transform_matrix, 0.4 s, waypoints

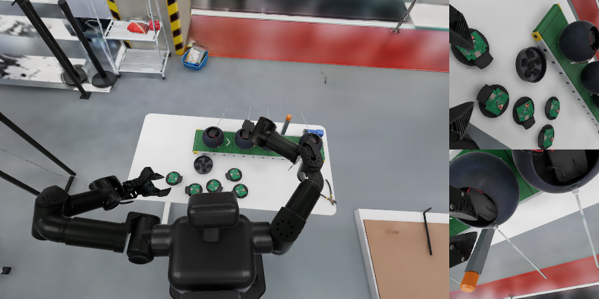R 627 -328 186, 56 -37 -74, 61 -42 67, 18. L 347 244 143, 41 -58 -71, -82 -58 0, 72. Camera -147 -27 1395, 48 -2 -88, -2 -100 1
right matrix: 0.562 0.610 0.558 0.627 0.827 -0.421 -0.373 -0.328 0.008 0.671 -0.741 0.186; gripper: 0.018
left matrix: 0.407 -0.818 0.407 0.347 -0.577 -0.576 -0.579 0.244 0.708 0.001 -0.707 0.143; gripper: 0.072

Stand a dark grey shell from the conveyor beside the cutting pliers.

right matrix: 0.565 0.609 0.557 0.645 0.825 -0.417 -0.381 -0.344 0.001 0.675 -0.738 0.159; gripper: 0.014
left matrix: 0.406 -0.818 0.407 0.347 -0.581 -0.575 -0.576 0.243 0.706 -0.002 -0.709 0.143
